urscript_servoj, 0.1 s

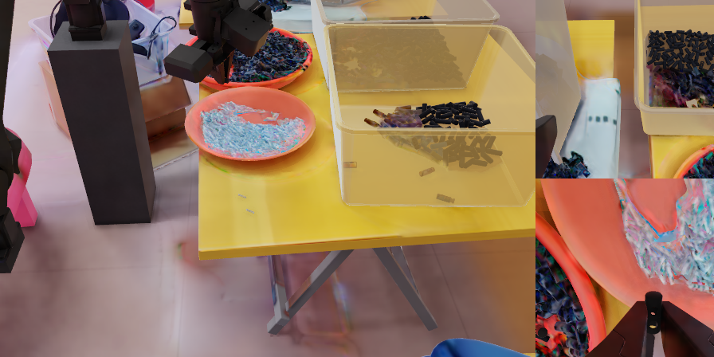R joints 46 114 87 -54 -3 79, 281 -9 71, 8 15 -99, -54 -82 -17, 5. L joints 0 68 74 -44 -1 0, 349 316 304, 79 2 -62, 2 -100 -1, 86. Camera 308 -787 499, 4 77 -64, 100 -6 0
servoj([0.7972, 1.9832, 1.5168, -0.9377, -0.0503, 1.3825]) # right
rq_move(239) # right
servoj([0.0082, 1.1943, 1.2987, -0.7718, -0.0135, 0.0065]) # left
rq_move(0) # left

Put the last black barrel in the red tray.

servoj([0.9013, 2.1099, 1.6997, -0.9267, -0.0437, 1.4949]) # right
rq_move(253) # right
